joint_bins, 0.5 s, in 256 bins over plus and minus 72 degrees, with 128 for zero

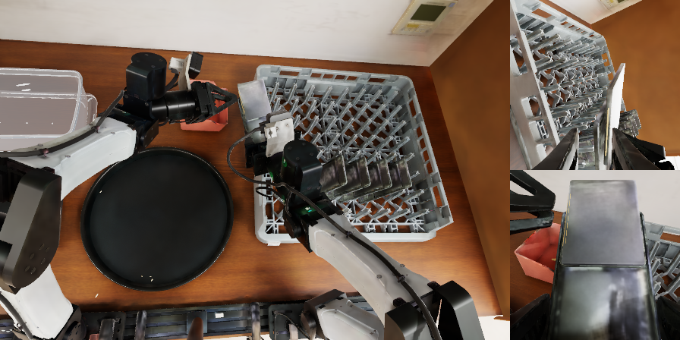R joints 19 77 32 24 4 -3, 385 -129 183, 91 24 -35, 28 -96 6, 73. L joints -20 112 72 18 45 -50, 447 -51 209, 36 -90 -25, -29 -36 89, 24. Camera 48 -12 760, 39 -15 -91, -3 -99 15

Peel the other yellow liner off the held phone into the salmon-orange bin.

128 128 128 128 128 128 146 128 128 128 129 128 127 70
